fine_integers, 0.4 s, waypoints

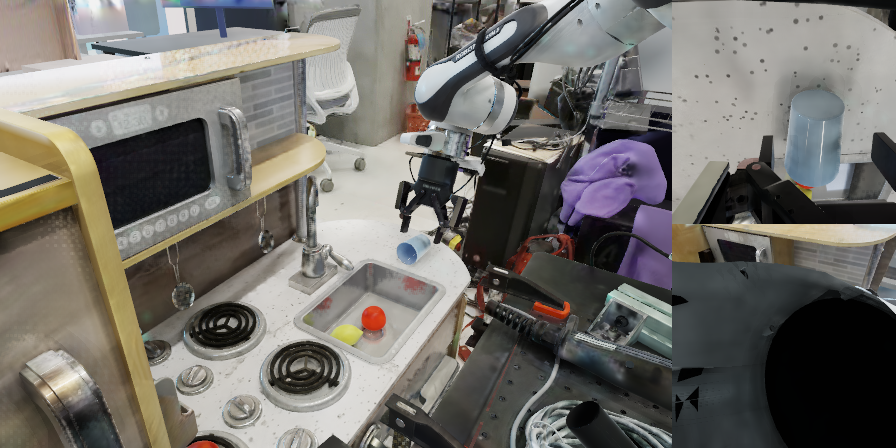R 586 -358 45, -1 38 -93, -100 0 1, 72. Camera 223 405 524, 53 -70 -48, -80 -61 0
58579,-35799,4519,-20105,20165,3991,7164

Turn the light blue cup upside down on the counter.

58924,-35521,1634,-20048,20221,3879,7162
